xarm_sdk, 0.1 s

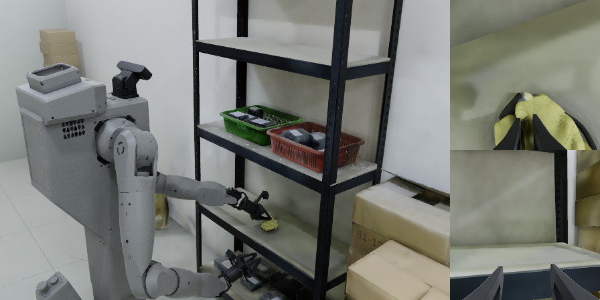R 462 -328 36, 87 -26 42, -29 -96 0, 41. L 730 -144 48, 68 -46 -57, -55 -83 1, 10. Base. Camera -707 -1443 1096, 63 70 -34, 75 -67 0
right.set_servo_cartesian([462.2, -327.5, 35.6, -0.4, -65.4, 163.5])
right.set_gripper_position(383)
left.set_servo_cartesian([729.8, -144.0, 47.7, 179.2, -55.2, -32.8])
left.set_gripper_position(98)
base.move(0.0, 0.0, 0.0)

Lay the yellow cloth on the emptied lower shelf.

right.set_servo_cartesian([468.5, -352.9, 45.9, 1.7, -64.2, 160.2])
right.set_gripper_position(390)
left.set_servo_cartesian([736.5, -137.2, 44.9, 179.4, -55.2, -32.9])
left.set_gripper_position(65)
base.move(0.0, -0.3, 0.0)
